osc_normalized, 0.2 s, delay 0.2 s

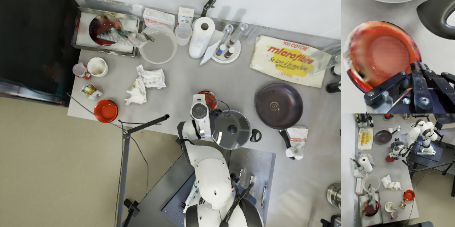R 384 406 63, 18 -8 -98, -98 6 -18, 3. Camera 212 496 1090, 3 3 -100, 66 -75 0

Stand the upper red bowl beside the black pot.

[0.001, 0.005, -0.003, 0.000, 0.000, 0.000, 1.00]
